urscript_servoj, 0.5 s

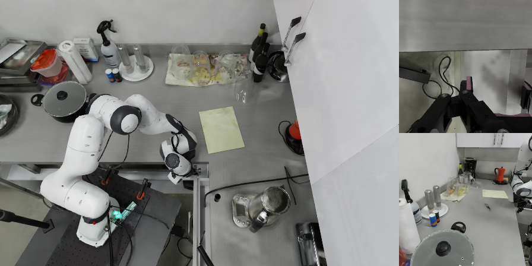R joints -1 51 -26 -126 123 165 21, 355 -308 -71, 19 -19 -96, 34 -91 25, 53. Camera -43 -504 1328, 42 16 -89, 35 -93 0
servoj([-0.0116, 0.8840, -0.4586, -2.1965, 2.1413, 2.8863, 0.3700])
rq_move(102)

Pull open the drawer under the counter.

servoj([-0.1301, 0.7050, -0.2712, -2.4005, 1.6955, 2.8993, 0.7605])
rq_move(139)
